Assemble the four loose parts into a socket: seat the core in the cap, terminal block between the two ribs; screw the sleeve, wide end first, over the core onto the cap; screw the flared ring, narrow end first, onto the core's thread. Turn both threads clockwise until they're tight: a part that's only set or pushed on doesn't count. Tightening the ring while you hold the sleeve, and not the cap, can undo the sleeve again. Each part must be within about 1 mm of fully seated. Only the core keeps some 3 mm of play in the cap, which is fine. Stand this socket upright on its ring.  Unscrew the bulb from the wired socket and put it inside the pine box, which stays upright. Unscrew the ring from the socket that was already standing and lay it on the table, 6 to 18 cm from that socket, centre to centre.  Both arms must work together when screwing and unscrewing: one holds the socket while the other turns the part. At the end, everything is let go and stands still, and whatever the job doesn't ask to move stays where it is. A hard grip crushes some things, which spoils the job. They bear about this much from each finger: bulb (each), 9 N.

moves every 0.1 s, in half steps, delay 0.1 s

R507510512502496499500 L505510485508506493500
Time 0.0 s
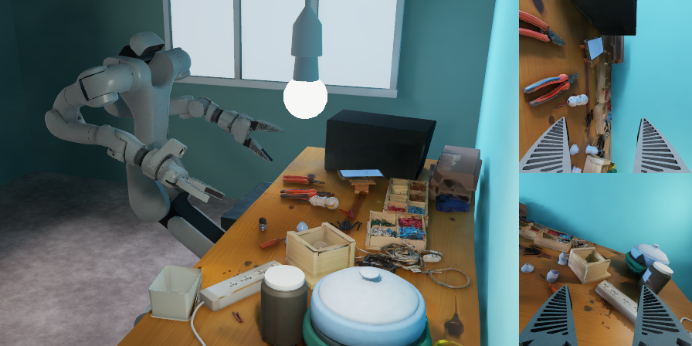C520 R468654627586537464475468408119e337616721 L517651746586535464532406486119e360616797

R512520525504494498500 L508522471515514485500
R521532541507490497488e467512462 L510536446525524477490e542528565
R529538551510486494488e459518448 L514544434531530470490e559538575
R530546557509484496488 L517548430532532467489
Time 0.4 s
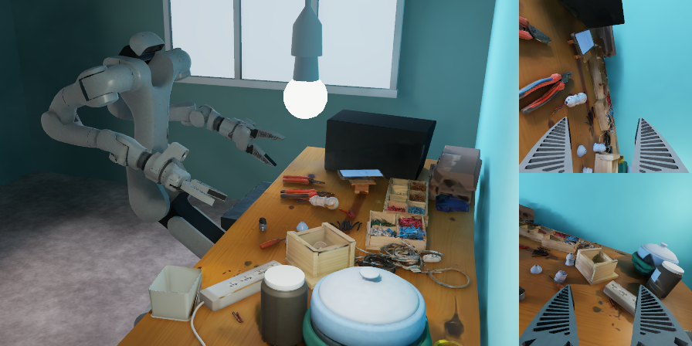C520 R471659633588536470479473406109e334617718 L519657739586529458518406470111e365619802

R530542552507484495493 L518548432532530467494
R531540554508484494489e487524462 L519546431532530467490
R531542554508486494492e488526460 L520544433532530467493
R531542554509486496489 L520542433534530467490
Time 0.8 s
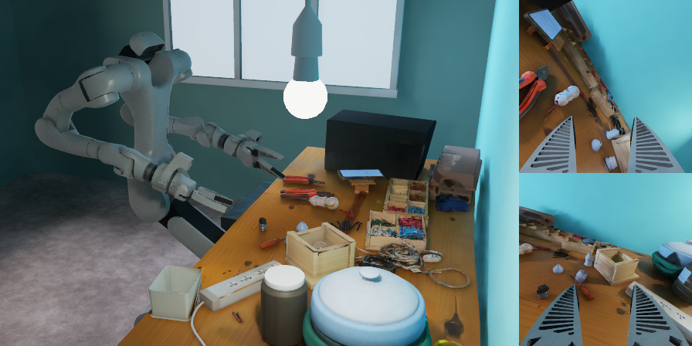C520 R477668644592535482489480403093e331621711 L522667726581522445487416448096e377629810

R531542554509484496492 L520542433534530467494
R533540554508484494489 L523542434532530467491
R534540555510486494492 L523542434531530466494
R532538556510486494488 L523540434533530465490
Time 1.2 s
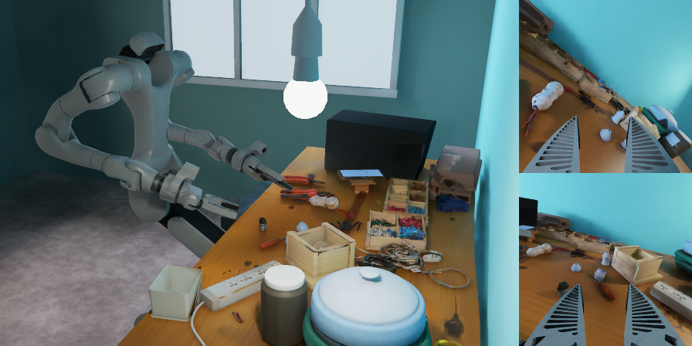C520 R483679657594533495499488401075e333627705 L525679710571519432453440435080e396638815

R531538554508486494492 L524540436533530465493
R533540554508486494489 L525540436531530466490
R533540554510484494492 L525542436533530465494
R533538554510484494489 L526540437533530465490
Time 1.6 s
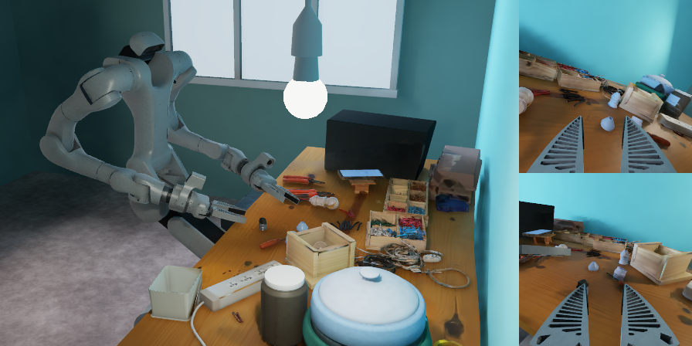C520 R488687667595530506508494401060e336633702 L527688698561521423431467436067e412643816

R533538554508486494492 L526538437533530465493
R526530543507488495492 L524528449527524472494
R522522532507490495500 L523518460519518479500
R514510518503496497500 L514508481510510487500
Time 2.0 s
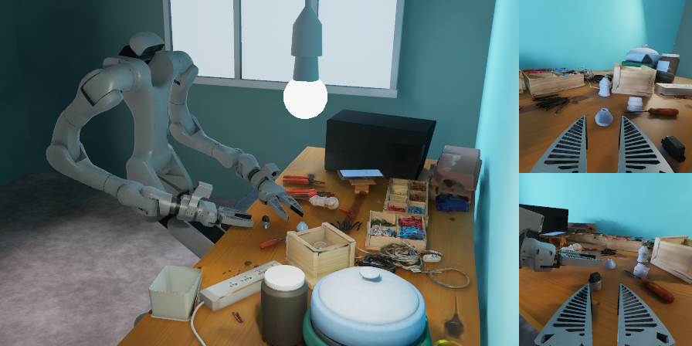C520 R493695676595527516517499401046e341638699 L531697686550526417415495447056e428646814

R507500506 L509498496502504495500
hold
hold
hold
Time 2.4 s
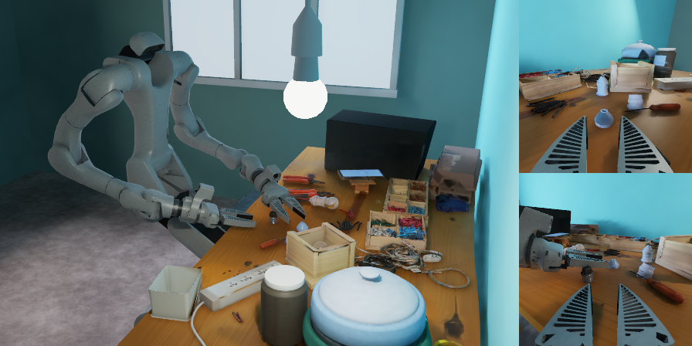C520 R494695678595526518518500402045e343639698 L532697685548527417414500450055e432646813

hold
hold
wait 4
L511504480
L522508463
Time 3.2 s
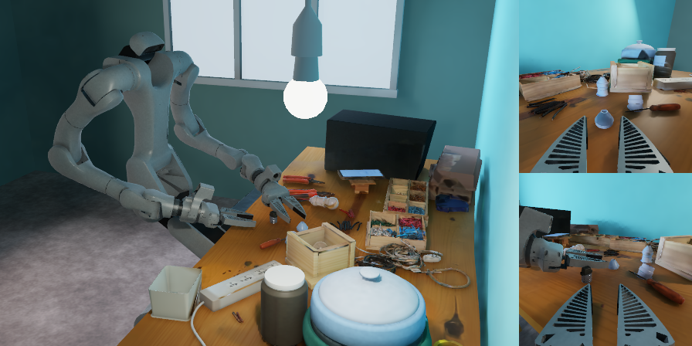C520 R494695678595526517518500402045e343639698 L532697684548527416413500450055e433646813

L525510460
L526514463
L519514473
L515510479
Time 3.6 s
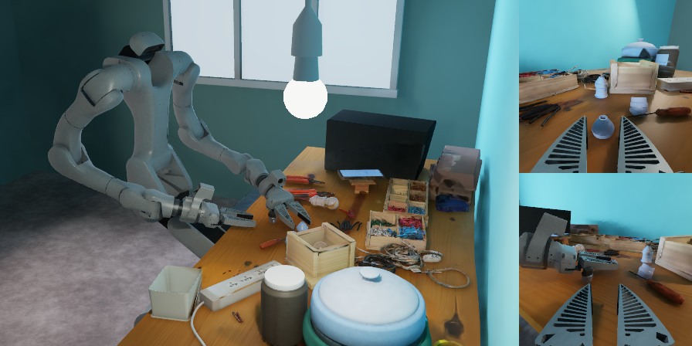C520 R494695678595526517518500402045e343639698 L537700676548527416413500450055e438649807

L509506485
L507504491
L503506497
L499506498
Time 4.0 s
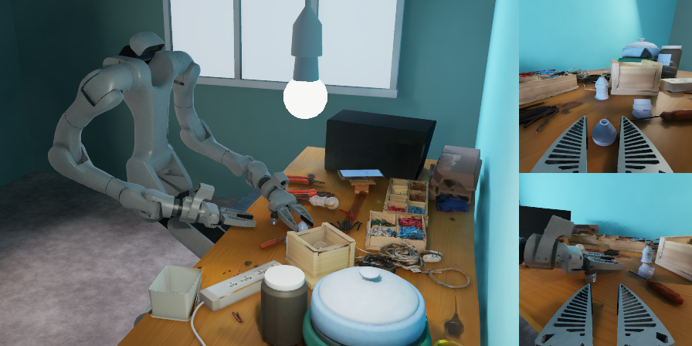C520 R494695678595526517518500402045e343639698 L538701675548526416413500450055e440650804

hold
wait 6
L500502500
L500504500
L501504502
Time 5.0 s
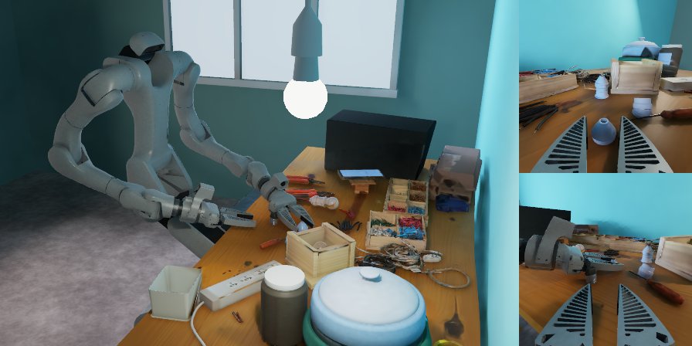C520 R494695678595526517518500402045e343639698 L538701674548527417413500450055e440650804

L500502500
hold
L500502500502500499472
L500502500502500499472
